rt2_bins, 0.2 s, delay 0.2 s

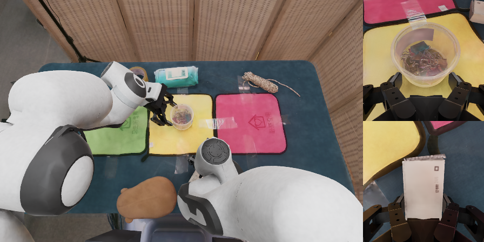R 340 -98 18, -1 0 -100, -47 -88 0, 56. L 565 42 33, -13 -64 -76, -98 20 0, 75. Camera 221 -30 829, 37 4 -93, 7 -100 -1

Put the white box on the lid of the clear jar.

0 128 128 135 128 128 128 226 128 128 138 128 128 128 148
